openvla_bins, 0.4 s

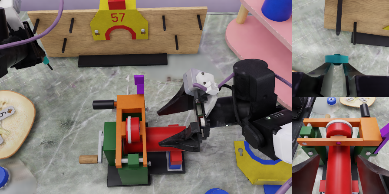R 38 62 589, -98 12 13, -4 -86 52, 68. L -280 -116 725, 6 -41 91, 97 -18 -14, 16. Camera 706, -1 -51 -86

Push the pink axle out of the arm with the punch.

128 128 128 128 128 128 202 135 153 100 113 167 86 0
